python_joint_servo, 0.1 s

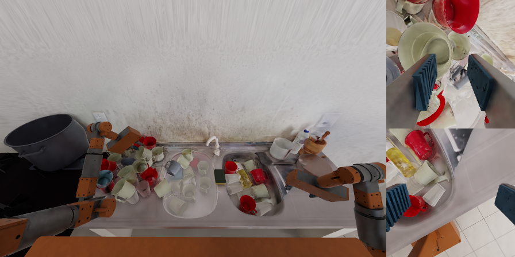R joints 112 -58 -82 -121 27 125 34, 351 -486 311, 30 -17 -94, -50 -87 0, 87. L joints -121 -89 91 -95 -21 99 -39, 622 352 317, 41 -33 -85, 40 -78 49, 31. Torso joints 359. Base. Camera 56 1 925, 77 1 -63, 1 -100 -1
right.servo_j([1.949, -1.006, -1.440, -2.115, 0.469, 2.185, 0.598])
right.gripper.move(0.087)
left.servo_j([-2.105, -1.548, 1.581, -1.664, -0.362, 1.732, -0.676])
left.gripper.move(0.031)
torso.move(0.359)
base.move(0.000, 0.000, 0.000)

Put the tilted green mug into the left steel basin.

right.gripper.move(0.088)
left.servo_j([-2.103, -1.553, 1.587, -1.634, -0.356, 1.707, -0.674])
left.gripper.move(0.027)
base.move(0.000, 0.000, -0.001)
